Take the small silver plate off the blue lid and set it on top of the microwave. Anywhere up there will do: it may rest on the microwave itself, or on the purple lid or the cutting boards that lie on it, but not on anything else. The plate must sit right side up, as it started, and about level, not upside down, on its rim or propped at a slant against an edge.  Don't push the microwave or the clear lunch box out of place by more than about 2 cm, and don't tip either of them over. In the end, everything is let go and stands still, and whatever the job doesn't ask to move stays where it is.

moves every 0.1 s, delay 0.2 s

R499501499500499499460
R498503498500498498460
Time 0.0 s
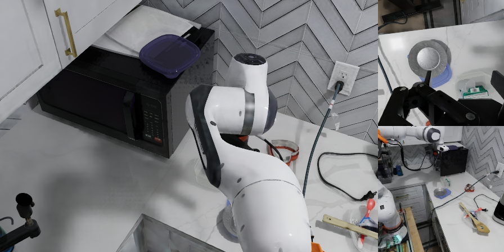C546 R525716417491599491418498557088e532648302

R495507496500494494460
R493511494500491491465
R490517491500486487475
R488521490501482484484
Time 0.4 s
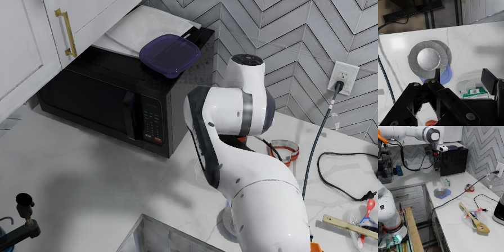C546 R524717416494599490416501554055e532648302

R487528488501477480494
R487532485501474476500
R489537484501471474500
R491541484501469472500
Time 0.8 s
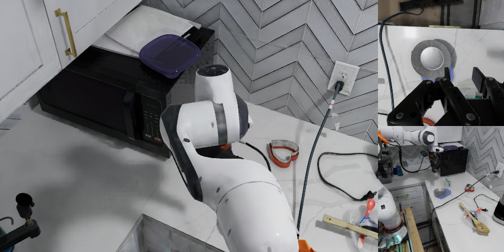C546 R519725413514598489409518536040e530648302

R496542485501469472500
R500541487501469473500
R504537491501472476500
R506533494501475479500
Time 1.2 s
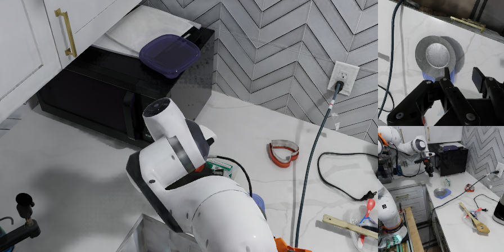C546 R515738408544590497411544508040e527648301

R507526498501480483500
R506521500501483486500
R504514502501488490500
R503510502502491493500
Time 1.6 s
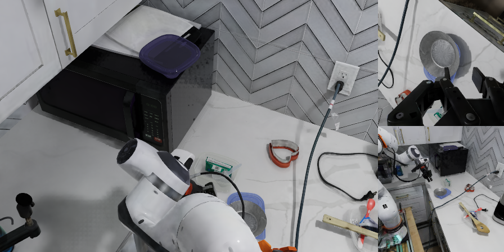C546 R517748406560580508421561488040e525648300

R501505503502495496500
R500502503502497498500
R499499503
R499499503
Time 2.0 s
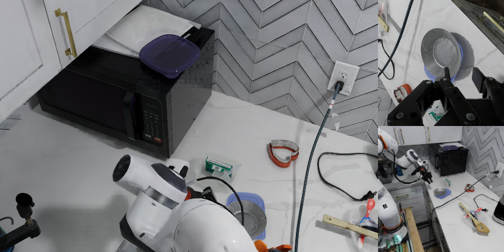C546 R517750406563576512426565483040e525648300

R499499503
R499499503
R499499502
hold
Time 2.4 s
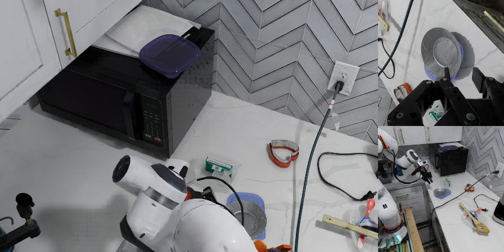C546 R517750406563576513426565482040e525648300

hold
hold
hold
hold
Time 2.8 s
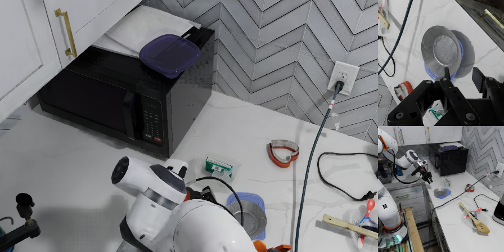C546 R517750407564576514426565483040e525648300

R501501500
R502503500
R504508501
R506513502
R509520503
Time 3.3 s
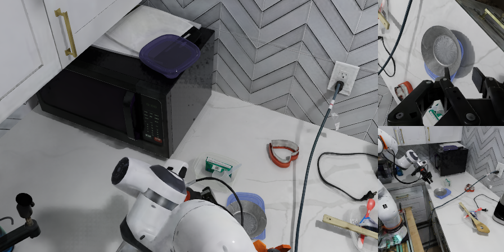C546 R517751406564576514426565483040e525648300

R512526505
R517532506
R521536508
R523535508
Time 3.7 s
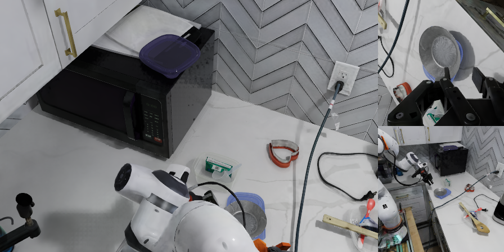C546 R519755407564575516427566483040e525648302

R523532508
R519526507
R516522506
R512516505499501501491
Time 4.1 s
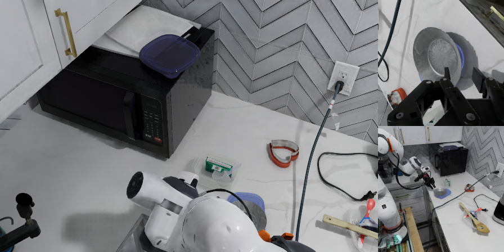C546 R526766408564575515427566483040e527649308

R509512505500501501491
R506507504500501501494
R505504503
R504503503499501501470
